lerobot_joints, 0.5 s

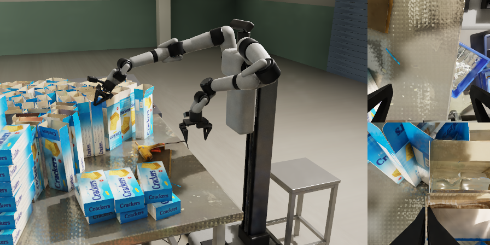R joints -70 16 -53 -34 72 38 -1, 687 -216 287, 66 8 -75, 12 -99 0, 2. L joints -54 72 -75 -141 -7 57 -58, 303 181 194, -1 0 -100, -100 1 1, 89. Camera 919 1697 871, -32 -88 -34, -94 35 0
{"right_j1.pos": -70.2, "right_j2.pos": 15.5, "right_j3.pos": -53.2, "right_j4.pos": -33.9, "right_j5.pos": 71.9, "right_j6.pos": 37.9, "right_j7.pos": -0.8, "right_grip.pos": 2, "left_j1.pos": -53.9, "left_j2.pos": 72.5, "left_j3.pos": -74.9, "left_j4.pos": -140.7, "left_j5.pos": -7.0, "left_j6.pos": 57.4, "left_j7.pos": -57.8, "left_grip.pos": 99}

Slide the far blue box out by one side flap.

{"right_j1.pos": -70.3, "right_j2.pos": 15.9, "right_j3.pos": -53.6, "right_j4.pos": -35.5, "right_j5.pos": 73.2, "right_j6.pos": 38.4, "right_j7.pos": 1.0, "right_grip.pos": 1, "left_j1.pos": -53.9, "left_j2.pos": 72.5, "left_j3.pos": -74.9, "left_j4.pos": -140.7, "left_j5.pos": -7.0, "left_j6.pos": 57.4, "left_j7.pos": -57.8, "left_grip.pos": 99}
